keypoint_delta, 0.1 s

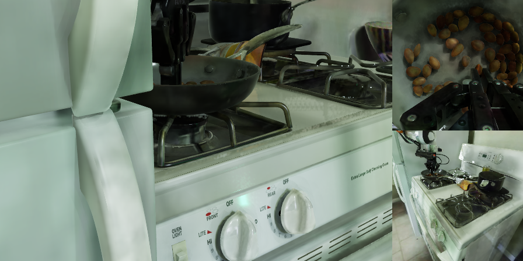R -31 143 639, -1 100 -1, -28 -1 -96, 9. Camera 209, 0 30 95, 100 0 0

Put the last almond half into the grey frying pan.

R497502500495499493500500510
